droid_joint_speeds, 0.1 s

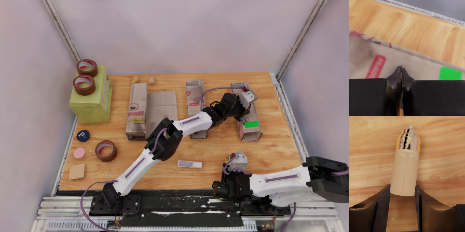R joints 83 69 18 -32 55 82, 134 -177 23, 81 -4 -58, -5 -100 -1, 35. L joints -53 151 127 8 14 5, 408 -289 113, 38 -89 -27, -92 -39 0, 0. Camera -177 42 951, 55 2 -83, 1 -100 -2

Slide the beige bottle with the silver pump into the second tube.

[-0.05, 0.02, 0.01, 0.04, 0.00, -0.02, 1.00, 0.00, 0.00, 0.00, 0.00, 0.00, 0.00, 1.00]
